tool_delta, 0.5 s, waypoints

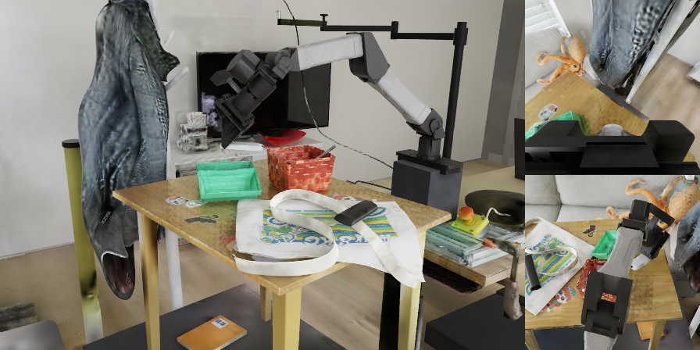R -88 275 1224, -69 70 18, 25 0 97, 35. Camera 367, 0 28 96, 100 0 0

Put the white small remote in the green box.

R531412476528519480465
